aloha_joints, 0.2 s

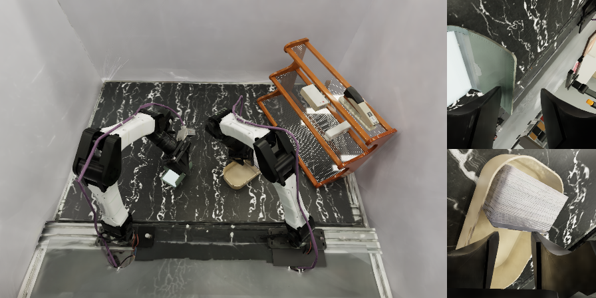R joints 40 126 100 -85 28 63, 281 -136 57, 8 -56 -83, -31 -80 51, 40. L joints -19 107 73 -64 45 9, 221 105 89, -31 -65 -70, -27 -65 72, 46. Camera -179 -40 931, 51 0 -86, 1 -100 1
[-0.325, 1.865, 1.271, -1.119, 0.789, 0.153, 0.50, 0.705, 2.198, 1.748, -1.478, 0.492, 1.093, 0.43]

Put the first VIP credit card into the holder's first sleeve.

[-0.329, 1.866, 1.267, -1.103, 0.787, 0.148, 0.50, 0.706, 2.197, 1.752, -1.468, 0.473, 1.090, 0.43]
